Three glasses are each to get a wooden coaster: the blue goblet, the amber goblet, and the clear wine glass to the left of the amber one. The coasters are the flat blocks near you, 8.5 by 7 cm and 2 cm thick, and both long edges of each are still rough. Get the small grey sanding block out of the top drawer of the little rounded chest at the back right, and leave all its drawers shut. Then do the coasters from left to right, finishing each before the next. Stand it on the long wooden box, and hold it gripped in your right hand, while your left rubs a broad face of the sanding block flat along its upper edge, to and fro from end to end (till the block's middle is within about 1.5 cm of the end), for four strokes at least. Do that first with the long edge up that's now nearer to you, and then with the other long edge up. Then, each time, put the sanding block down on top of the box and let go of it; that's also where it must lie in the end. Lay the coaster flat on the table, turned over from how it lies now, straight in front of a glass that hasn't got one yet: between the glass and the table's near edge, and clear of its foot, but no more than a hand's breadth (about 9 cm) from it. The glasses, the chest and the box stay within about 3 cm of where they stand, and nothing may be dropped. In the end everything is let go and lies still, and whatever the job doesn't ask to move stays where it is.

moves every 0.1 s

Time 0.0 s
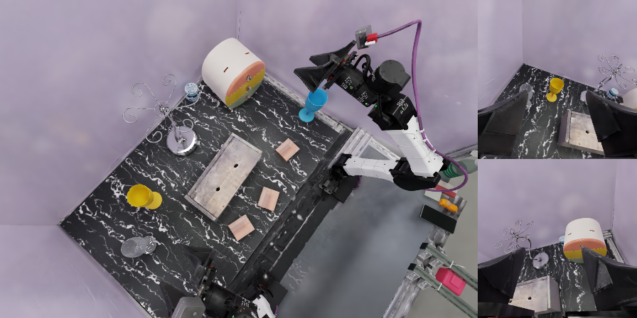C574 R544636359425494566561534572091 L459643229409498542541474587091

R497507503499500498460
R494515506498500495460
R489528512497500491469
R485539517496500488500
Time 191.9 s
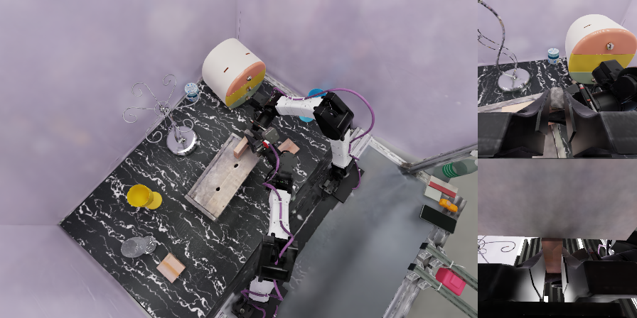C574 R506716327441507420581501441021 L506703335435496576576496565022

R499501498 L459510466493471501490
R499501498 L456509459493467501490
R499501498 L457509456493465500490
R499501498 L460508454493465500490
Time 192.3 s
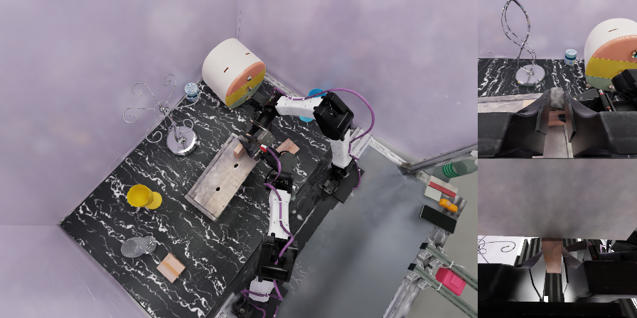C574 R506716327441507420581501441021 L500703328421497561561494579022

R499501498 L463508453494466500490
R499501498 L466507452493466499490
R499501498 L471507456494469499490
R499501498 L476507460494473499490
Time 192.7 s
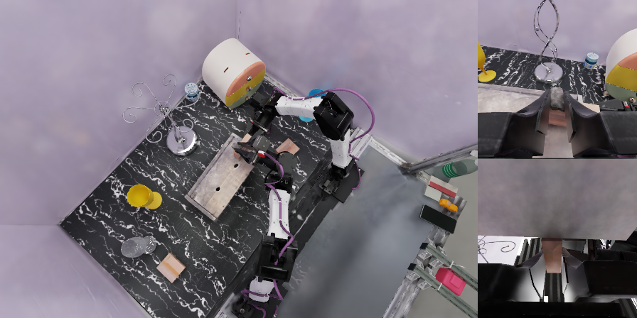C574 R506716327441507420581501441021 L495703320410498543544492590022

R499501498 L479513466490477501490
R499501498 L483518474487483502490
R499501498 L488521483486490502490
R499501498 L492523488486493502490
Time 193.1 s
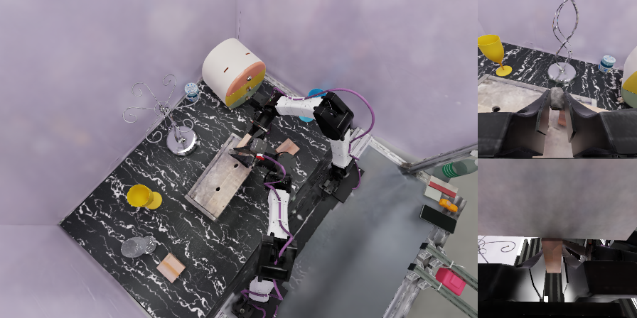C574 R506716327441507420581501441021 L492703315406499533533494594022

R499501498 L492526489485494502490
R499501498 L492528489483494503490
R499501498 L494528491484496503490
R499501498 L496529494484497503490
R499501498 L497531495483498503490
R499501498 L497531495483498503490
R499501498 L496530495483498503490
R499501498 L497530495483498503490
R499501498 L496530495483498503490
R499501498 L496530494484498503490
R499501498 L496530494484498503490
R499501498 L496530494484497503490
R499501498 L496531494483497503490
R499501498 L498525497485499503490
R499501498 L500519499487501502490
R499501498 L502504502490503502490
R499501498 L503490504493505501490
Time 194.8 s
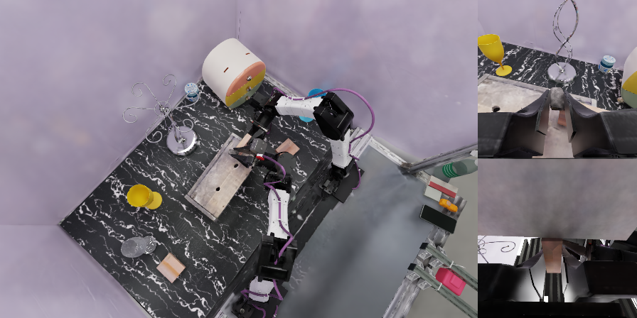C574 R506716327441507420581501441021 L492703315406499533533495594022

R499501498 L503487504494505501490
R499501498 L499481497495510501490
R499501498 L496475489498514501490
R499501498 L490477477499521501490
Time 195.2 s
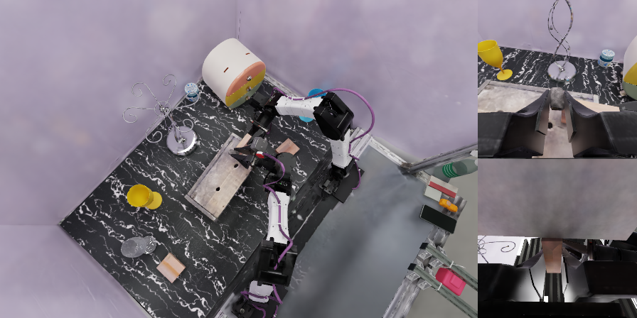C574 R506716327441507420581501441021 L492702314409500541541502591022

R499501498 L484479469502524500490
R499501498 L480484467503527500490
R499501498 L481487470505529499490
R499496498 L485489473505530499490
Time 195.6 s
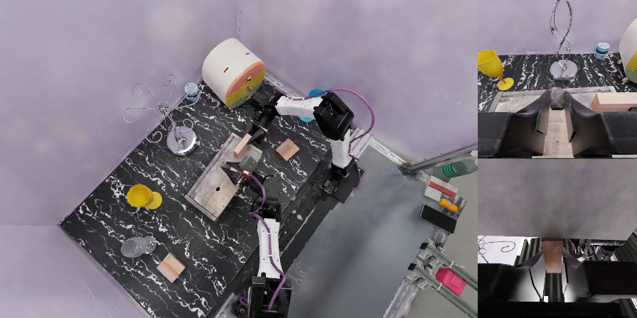C574 R506716327441507420581501441021 L484702301420502560560505580022

R499491498 L489489474506532499490
R499486498 L491490475506533499490
R499482498 L493494475506533500490
R499482498513498518490 L495503476505533500490
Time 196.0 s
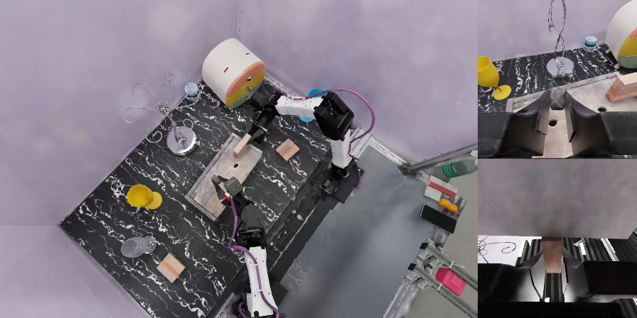C574 R505716327441509420581500441021 L477704290437503577578503563022

R500483498525496536490 L498511478505533500490
R500484499526496540490 L504507487505528500490
R500484500532494550490 L505505487506528501490
R500486503535493556490 L506501486508529502490
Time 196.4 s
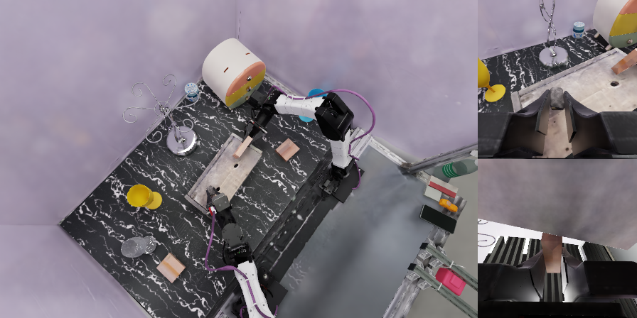C574 R506715325442512420580528446021 L473712283453507588588502547022

R500487505532494553490 L506497486508525502490
R501488505534493559490 L502499484508523503490
R503487504536491564490 L507499488509524504490
R502485504542490572490 L509504492508520504490
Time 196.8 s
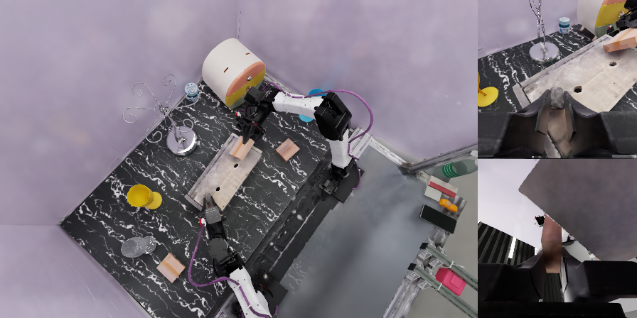C574 R505717325442517421556579476021 L470719276471506596596499529022

R500483506547489578490 L507510496506514503490
R499480504534490562490 L511505503506511503490
R499476501521491545490 L510502504505508503490
R497472496510493528490 L508501503503506502490
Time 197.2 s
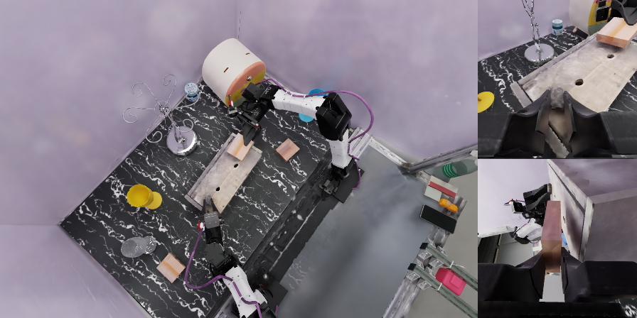C574 R505719326441520422519598511021 L470721275478501598598500522022

R497471491503494518490 L507501502502504500490
R496473488500495511490 L506501501501503500490
R495469487500496509490 L505501501
R494466486500497509490 L505501500
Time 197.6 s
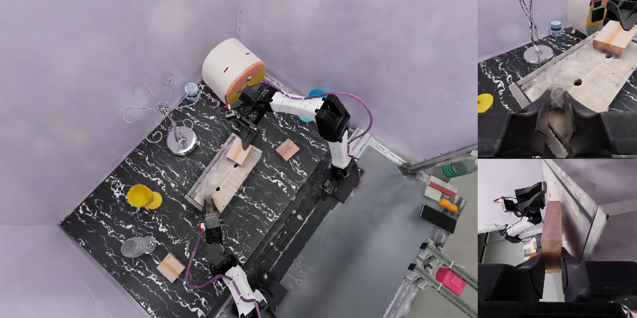C574 R503720322444526421517597519021 L471721276480500598598501520022

R492462486500498508490 L504501500
R491459486501498509490 L504501500500502499540
R492459484500498508490 L503501500500502499540
R491459484500499508490 L502501500500501499540
